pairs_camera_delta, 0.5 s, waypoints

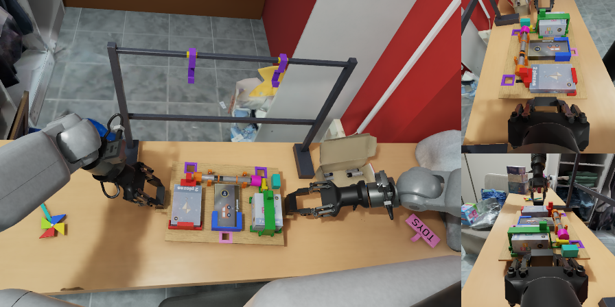R 162 133 905, -94 17 30, 0 -87 49, 46. L -176 108 863, 46 44 77, 0 87 -49, 46. Camera 873, 14 -55 -83

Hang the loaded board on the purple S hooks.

R: position x=+14 y=-121 z=-93 rotation rx=+34.2 ry=+0.1 rz=+2.8 grip=-16 | L: position x=+15 y=-108 z=-103 rotation rx=+34.3 ry=+0.3 rz=+2.6 grip=-16
